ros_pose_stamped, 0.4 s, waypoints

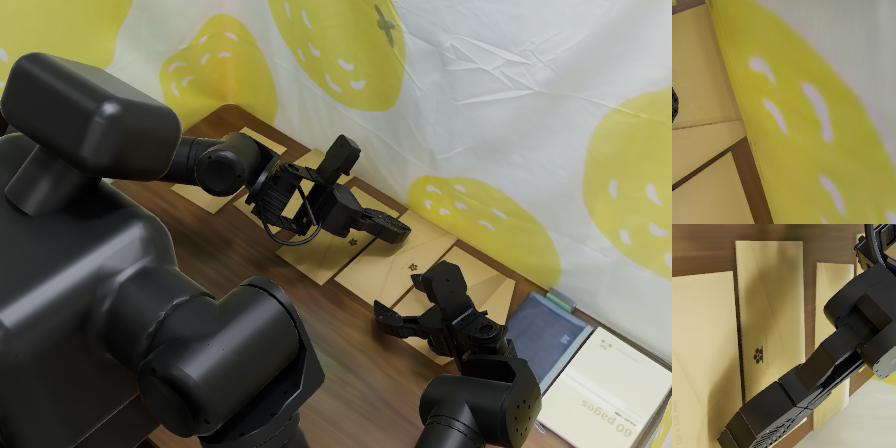R 416 -156 33, 27 82 -50, 96 -25 10, 71. L 529 -83 28, 61 -49 -62, -49 -85 19, 0. Camera -218 -544 1056, 51 41 -76, 63 -78 0
right_pose: {position: {x: 0.4158, y: -0.1563, z: 0.0326}, orientation: {x: -0.669, y: -0.551, z: -0.420, w: 0.269}}
right_gripper: {position: 0.0706}
left_pose: {position: {x: 0.5287, y: -0.0829, z: 0.0279}, orientation: {x: 0.879, y: -0.193, z: 0.392, w: 0.193}}
left_gripper: {position: 0.0000}

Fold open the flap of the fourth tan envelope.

right_pose: {position: {x: 0.4156, y: -0.1429, z: 0.0237}, orientation: {x: -0.646, y: -0.578, z: -0.405, w: 0.291}}
right_gripper: {position: 0.0699}
left_pose: {position: {x: 0.5256, y: -0.0793, z: 0.0134}, orientation: {x: 0.879, y: -0.189, z: 0.393, w: 0.192}}
